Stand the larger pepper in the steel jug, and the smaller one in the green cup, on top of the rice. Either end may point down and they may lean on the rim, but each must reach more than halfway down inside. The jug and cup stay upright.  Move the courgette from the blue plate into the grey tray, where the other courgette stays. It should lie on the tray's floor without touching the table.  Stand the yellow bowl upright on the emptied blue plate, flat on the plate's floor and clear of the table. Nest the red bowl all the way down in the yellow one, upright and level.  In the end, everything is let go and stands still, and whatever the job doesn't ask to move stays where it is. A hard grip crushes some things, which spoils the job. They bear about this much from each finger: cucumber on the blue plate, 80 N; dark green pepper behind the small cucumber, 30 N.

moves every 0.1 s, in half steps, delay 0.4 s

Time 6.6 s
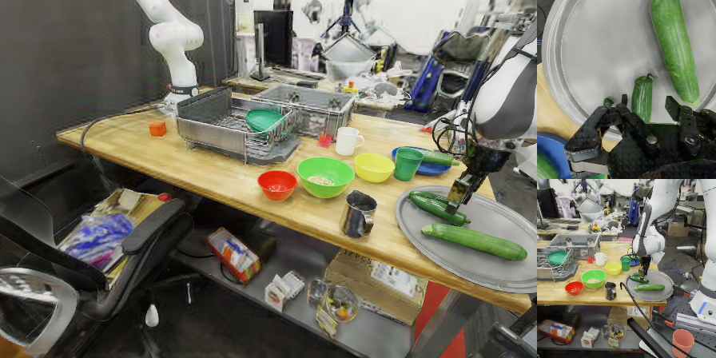C532 R617602374500600500420500440059e622438319

R500504504
hold
hold
hold
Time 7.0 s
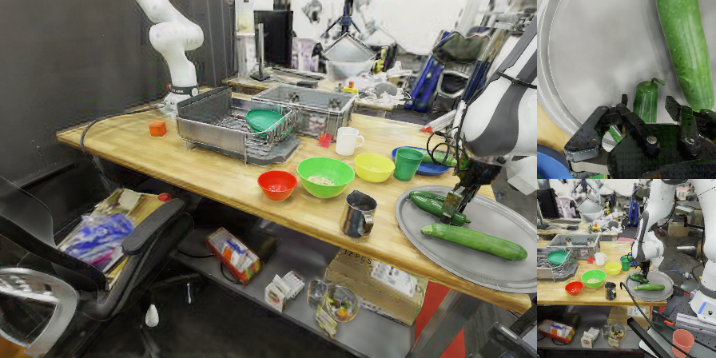C532 R617609374501600500420500440059e621444325

R500498500500500500460
R500498500500500500460
R500498500500500500460
R500498500500500500460
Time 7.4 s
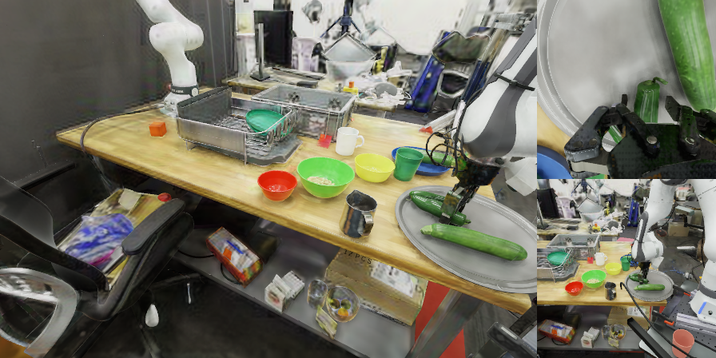C532 R617610375500600500420500440059e621444325

R500498500500500500463
R500498500500500500465
R500498500500500500465
R500498500500500500465
